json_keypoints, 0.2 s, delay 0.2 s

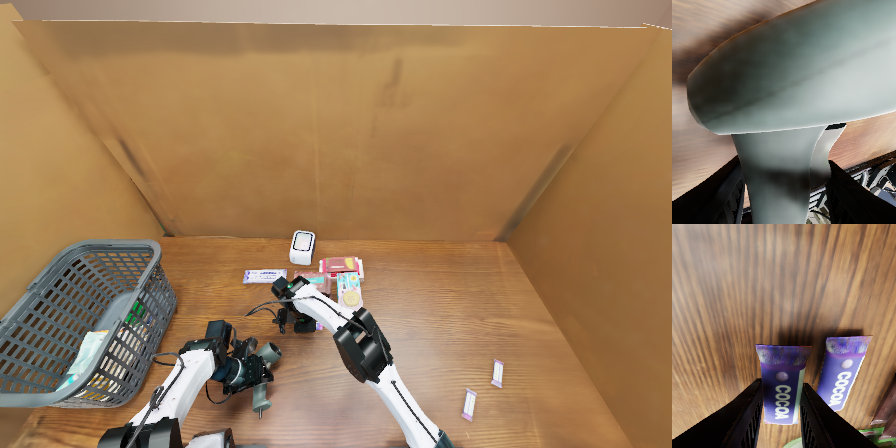R 355 68 24, 11 -15 -98, 99 -1 11, 25. L 173 187 75, 4 -49 -87, 25 -84 49, 49. Camera -45 -14 913, 71 0 -71, 1 -100 1
{"right": {"points": [341.7, 85.9, 141.9, 332.5, 68.2, 21.5, 376.9, 67.9, 26.4]}, "left": {"points": [168.7, 246.8, 179.6, 182.0, 158.4, 92.3, 164.3, 216.4, 58.5]}}

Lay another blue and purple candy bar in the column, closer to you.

{"right": {"points": [338.8, 88.0, 135.5, 332.9, 66.8, 16.0, 371.2, 67.0, 20.3]}, "left": {"points": [168.9, 246.8, 179.6, 181.1, 161.3, 90.7, 165.2, 213.5, 60.2]}}
